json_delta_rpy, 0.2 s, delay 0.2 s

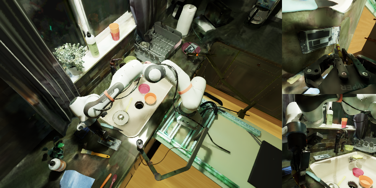R 558 -312 93, 5 62 -78, -23 77 59, 19. Camera 652 64 1182, -41 -32 -85, -62 79 0

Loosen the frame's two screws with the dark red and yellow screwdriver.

{"arm": {"position": {"x": -5.7, "y": 9.5, "z": -5.6}, "rotation": {"roll": 1.1, "pitch": 5.8, "yaw": -5.7}, "grip": 0.00}}
